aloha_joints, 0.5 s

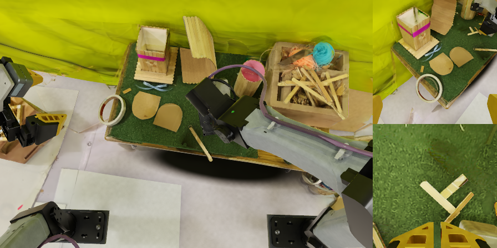R joints 46 102 61 -32 14 33, 287 -74 37, 38 4 -92, 17 -98 3, 2. L joints 21 65 65 -69 51 63, 249 268 247, 49 -64 -59, -79 -61 1, 93. Camera 61 -14 710, 29 3 -96, 2 -100 -2
[0.370, 1.133, 1.134, -1.198, 0.888, 1.092, 1.00, 0.798, 1.772, 1.069, -0.560, 0.246, 0.578, 0.02]

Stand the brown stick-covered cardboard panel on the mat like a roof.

[0.370, 1.133, 1.134, -1.198, 0.888, 1.092, 1.00, 0.846, 1.676, 0.786, 0.082, 0.521, 0.642, 0.02]
